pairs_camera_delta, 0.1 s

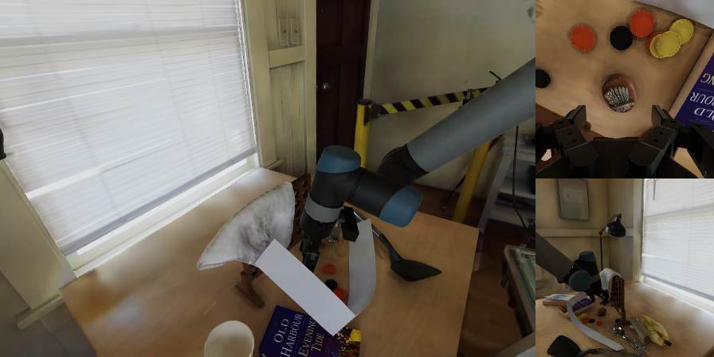R 90 205 650, -18 85 50, -14 48 -87, 75. Camera 581, -10 -87 -48

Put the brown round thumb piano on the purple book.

position x=-12 y=+47 z=+29 rotation rx=+0.0 ry=-0.1 rz=+0.0
